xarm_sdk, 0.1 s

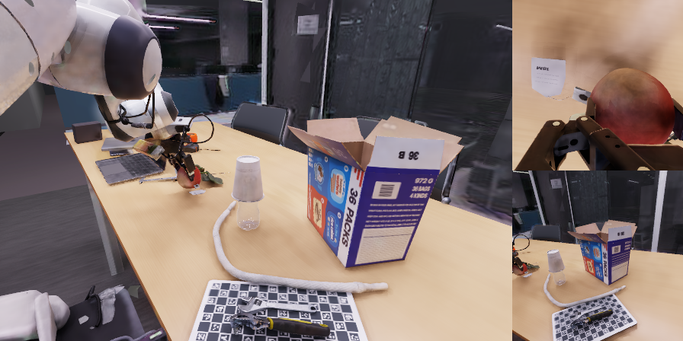R 467 651 66, 28 -1 -96, -16 98 -6, 70. Camera 166 -208 454, 53 76 -38, 82 -57 0
arm.set_servo_cartesian([466.9, 650.9, 65.9, -176.4, 16.0, -169.6])
arm.set_gripper_position(671)

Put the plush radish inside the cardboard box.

arm.set_servo_cartesian([457.2, 641.6, 75.8, -175.3, 14.6, -169.3])
arm.set_gripper_position(291)
